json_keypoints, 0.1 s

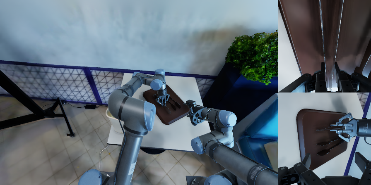R 452 -240 942, 61 36 -70, 60 37 71, 87. L 592 -116 795, -32 -20 -92, 51 -86 0, 19. Camera -61 75 1702, 65 2 -76, 4 -100 1
{"right": {"points": [378.3, -284.0, 1025.8, 419.5, -259.9, 903.4, 483.8, -220.7, 979.8]}, "left": {"points": [630.6, -92.5, 906.5, 601.7, -133.0, 795.5, 581.6, -99.5, 795.4]}}

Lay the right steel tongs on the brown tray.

{"right": {"points": [378.1, -283.9, 1025.6, 419.4, -259.7, 903.1, 483.8, -220.5, 979.8]}, "left": {"points": [630.1, -92.9, 898.5, 597.6, -127.8, 787.7, 584.2, -105.6, 787.6]}}
